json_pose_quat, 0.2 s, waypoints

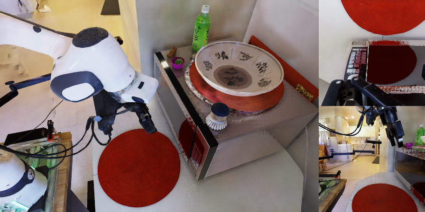R 490 4 327, 34 3 -94, -8 100 0, 88. Camera 414 -394 851, 17 64 -74, 97 -26 0
{"arm": {"position": [0.490, 0.004, 0.327], "rotation": [0.171, -0.037, 0.985, 0.007], "gripper": 0.088}}

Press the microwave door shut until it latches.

{"arm": {"position": [0.491, 0.004, 0.326], "rotation": [0.170, -0.037, 0.985, 0.007]}}
